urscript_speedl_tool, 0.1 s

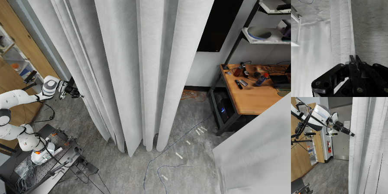R -612 1153 852, 84 51 -21, 24 1 97, 7. Camera 2391, 0 81 59, 100 0 0

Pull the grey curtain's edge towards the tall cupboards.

speedl(in_tool([0.127, -0.044, -0.215, -0.19, -0.04, -0.07]), a=5)
rq_move(254)
